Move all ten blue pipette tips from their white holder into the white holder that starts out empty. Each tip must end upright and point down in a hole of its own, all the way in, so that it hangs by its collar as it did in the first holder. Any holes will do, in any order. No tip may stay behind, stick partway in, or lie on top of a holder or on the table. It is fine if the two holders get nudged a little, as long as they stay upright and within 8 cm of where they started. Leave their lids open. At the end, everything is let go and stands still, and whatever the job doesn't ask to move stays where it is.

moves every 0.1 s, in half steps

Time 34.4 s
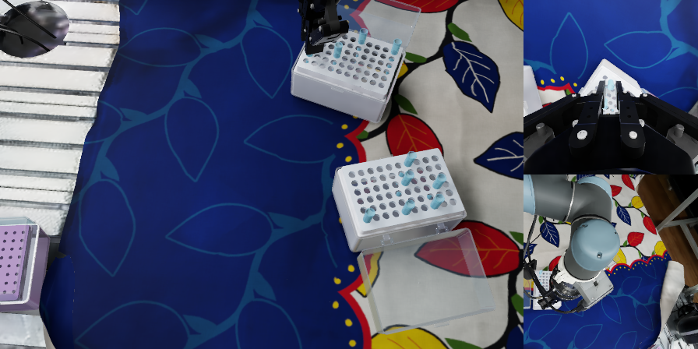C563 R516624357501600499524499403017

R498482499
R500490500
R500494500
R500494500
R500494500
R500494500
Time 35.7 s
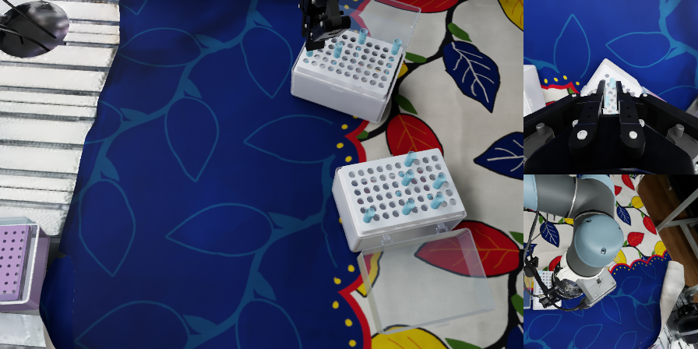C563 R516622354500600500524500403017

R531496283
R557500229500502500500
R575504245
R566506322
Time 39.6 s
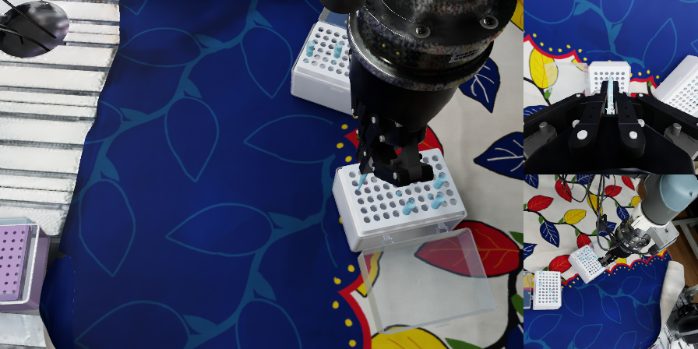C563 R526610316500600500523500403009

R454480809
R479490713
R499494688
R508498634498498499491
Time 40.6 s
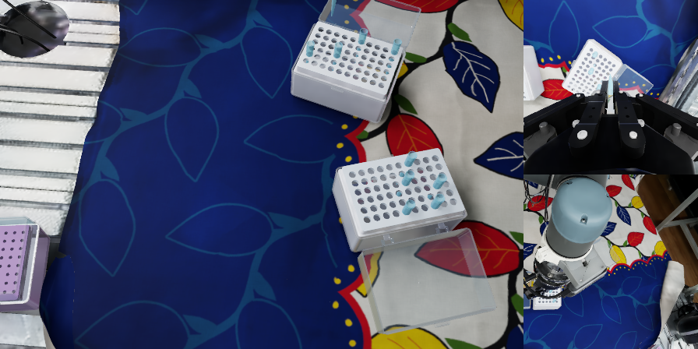C563 R522607366500600499523499403009

hold
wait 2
R500512500
R500524500
R502534501
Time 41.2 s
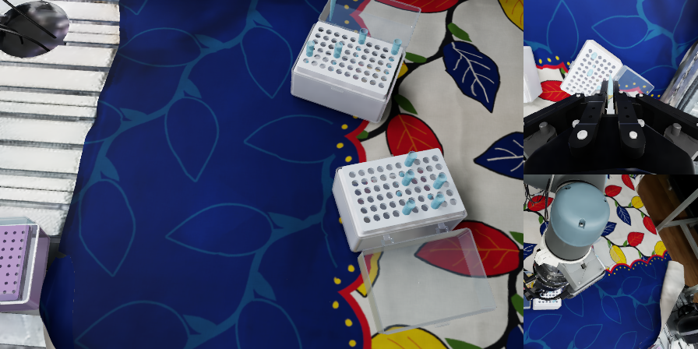C563 R522610366500600499523500403009

R502532501
R502532501
R502534501
R502534501
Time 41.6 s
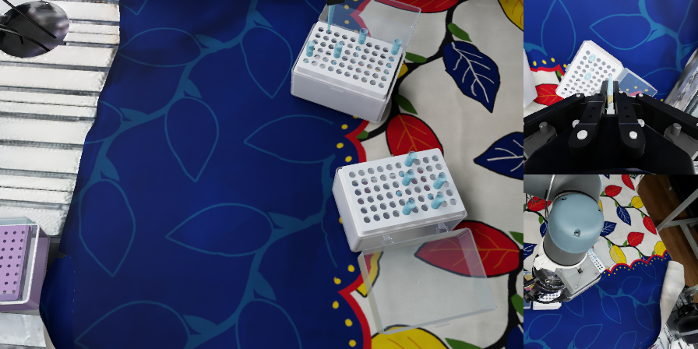C563 R522616366500600500524500403009

R503534499
R503532499
R503530499
R502528501
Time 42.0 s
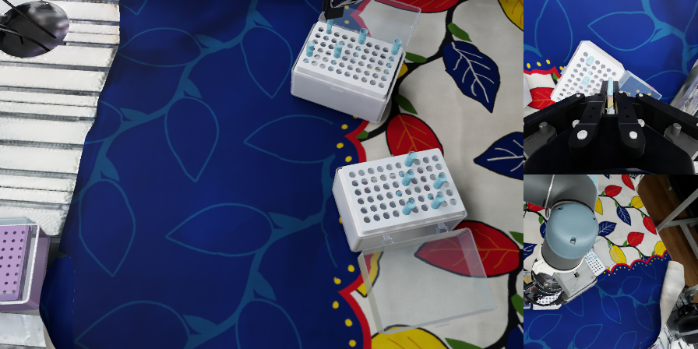C563 R522621366500600500524500403009

R502524501
R502520501
R503518499
R503518499
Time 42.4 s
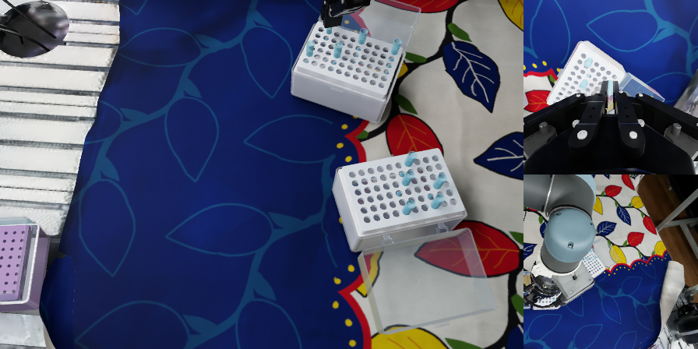C563 R522625366500600500524500403009

R503518499
R500514500
R502510501
R502506501500500500514
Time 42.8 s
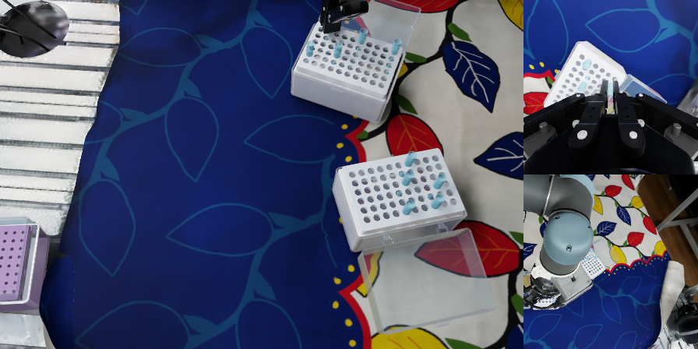C563 R522627366500600499524500403009

R503504499500500500508
R500502500500500500508
R500498500
R502486501
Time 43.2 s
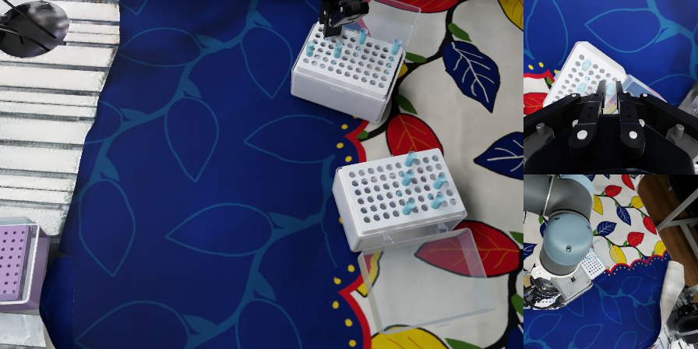C563 R522627366500600499524500403017

R503474499
R500464500
R499470502
R500484500
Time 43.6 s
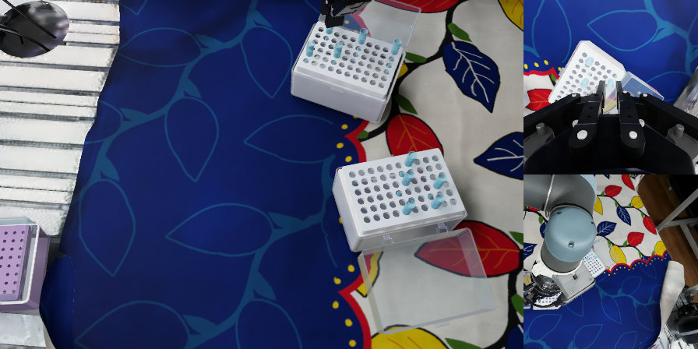C563 R522623366500600499524499403017

R502494501
R500494500
R500496500
R500496500
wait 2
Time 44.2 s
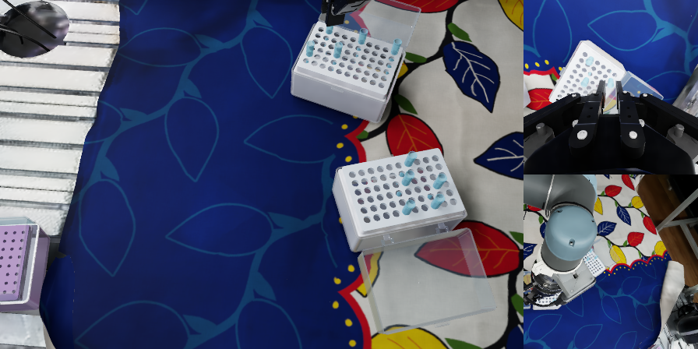C563 R522622366500600499524499403017

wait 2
R505498478500494500500
R521494423500476500500
R543492353500454500500
R569496303500438500500
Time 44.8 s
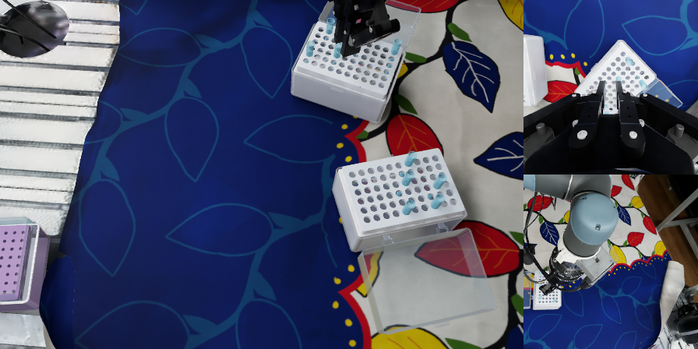C563 R527621349500600499541499409017

R585502296502436501500
R588508323502442501500
R566508381500460500500
R533506447500480500500
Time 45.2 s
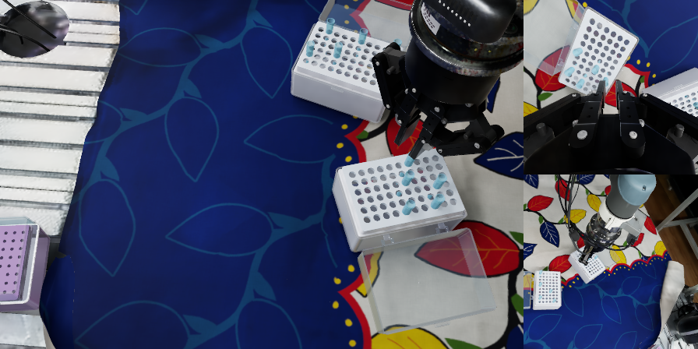C563 R541622321500600500567500426017

R507504488
R500502500
hold
hold
R501512498
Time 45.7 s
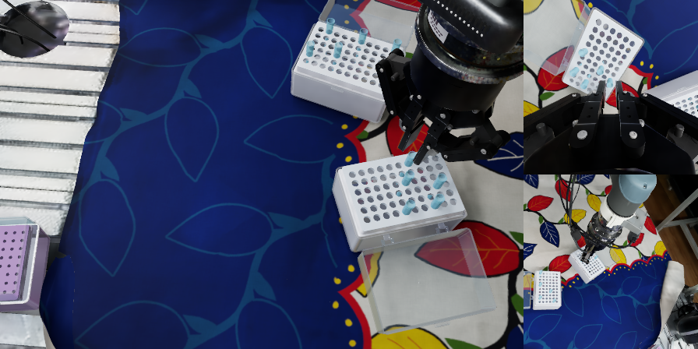C563 R541622320500600500568500427017

R501524498
R500530500
R500528500
R500520500
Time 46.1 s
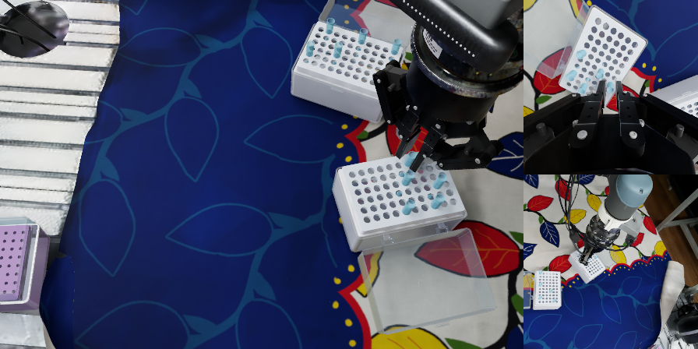C563 R541626320499600500568500427017

R500514500
R500508500498500499483
R500506500498500499483
R500504500500500500484
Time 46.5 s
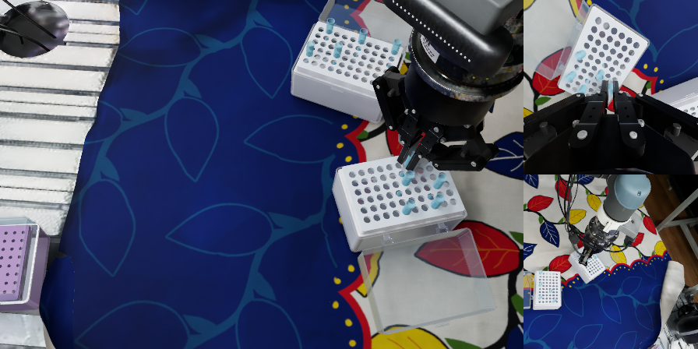C563 R541627320500600500568500427009

R500502500501502498491
R500492500501502498491
R500480500498500499491
R500470500
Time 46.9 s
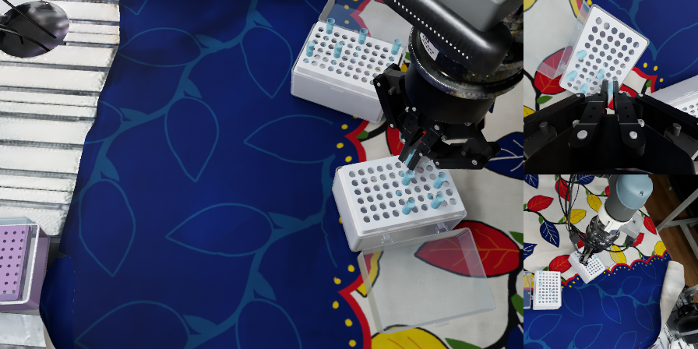C563 R541626320500600500568499427009

R499466502
R500464500
R497464501
R498474499
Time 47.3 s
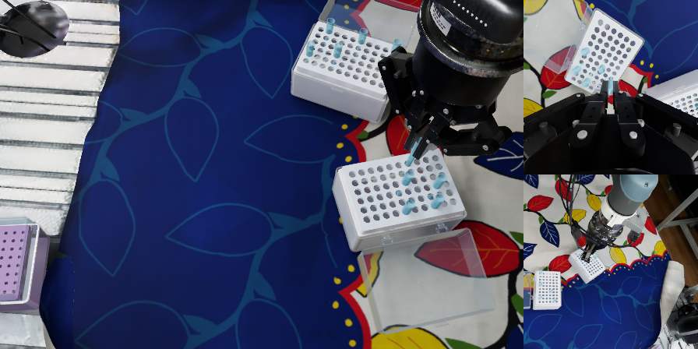C563 R541620320500600499568499427009

R498476499
R500474500
R500464500
R500464500
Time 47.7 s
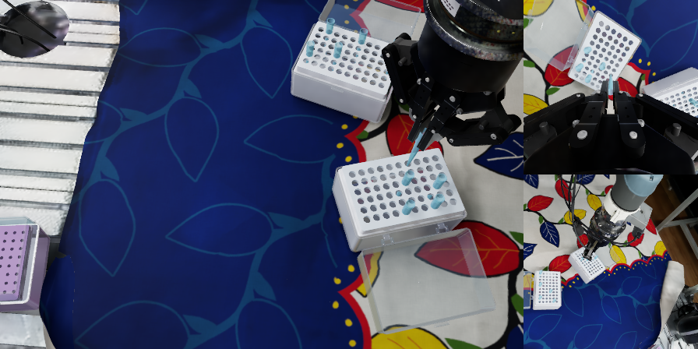C563 R542615320500600499568499427009

R498474499
R498486499
hold
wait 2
R486488551
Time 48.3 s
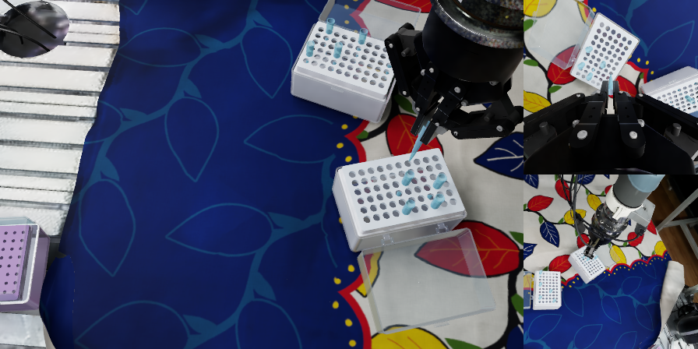C563 R541612320500600499568500427009

R466470652
R463464696500498500491
R479480632
R497498539
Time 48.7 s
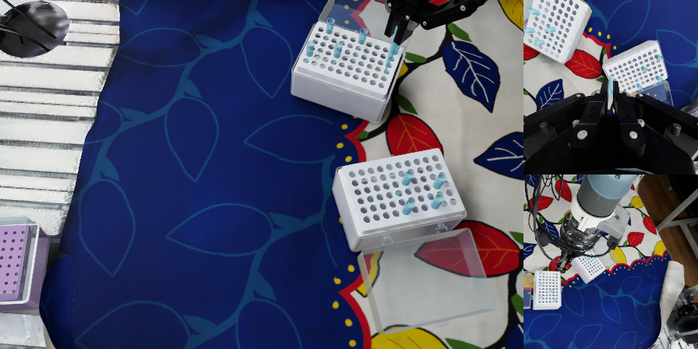C563 R536607346500600499569500428009

R501504498
R501504498
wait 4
R501514503
R501524503
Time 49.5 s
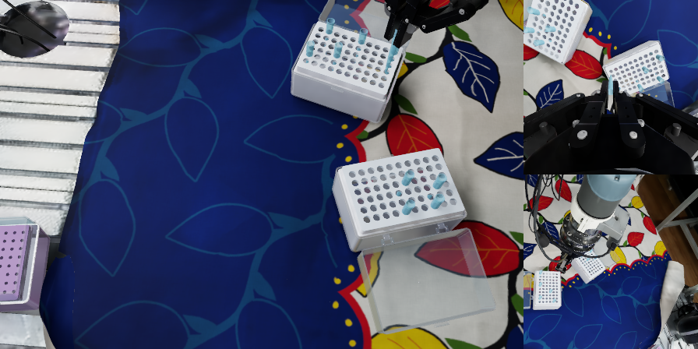C563 R536609345500600499569500428009

R502534501
R500530500
R500532500
R499530502
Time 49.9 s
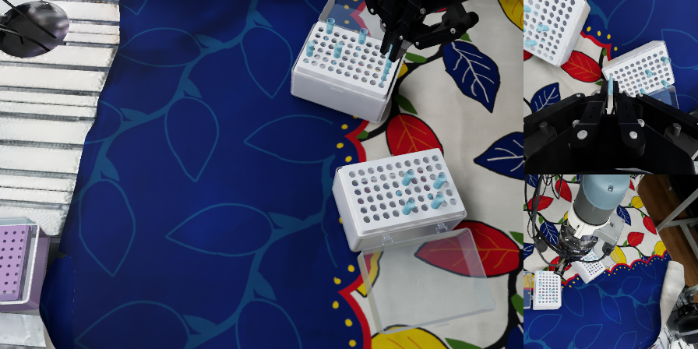C563 R536615345500600499569500428009

R502534501
R502532501
R502530501
R499526502
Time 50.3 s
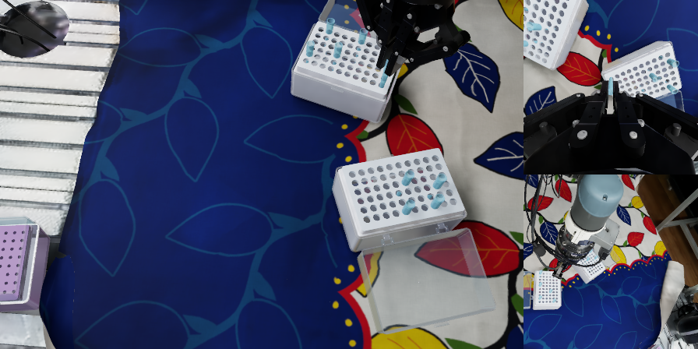C563 R536620345500600499569500428009

R499526502
R499524502
R502520501
R502516501
